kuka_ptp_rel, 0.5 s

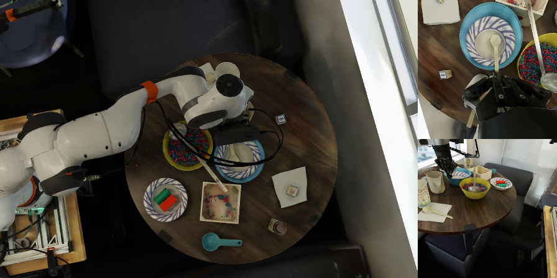R joints 8 43 0 -66 -11 109 -77, 752 63 88, 2 -17 -98, -100 4 -3, 9. Camera 644 -132 1347, 2 14 -99, 98 -19 0

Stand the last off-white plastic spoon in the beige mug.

PTP_REL {A1 -4.93, A2 -4.48, A3 3.20, A4 1.86, A5 8.44, A6 -2.24, A7 -0.55}
GRIP(0.2)
